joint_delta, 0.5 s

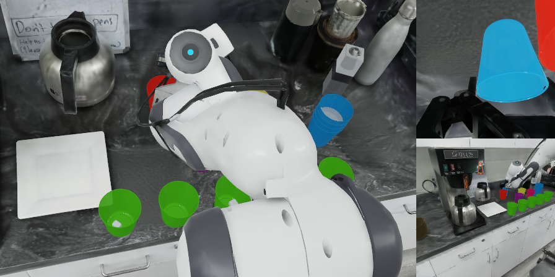R joints 0 44 -7 -89 -27 168 41, 836 -78 77, 58 -21 -79, 35 94 1, 77. Camera 178 164 854, 49 -26 -83, -24 -96 15

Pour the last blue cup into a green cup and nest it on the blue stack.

R502496497492498505503457
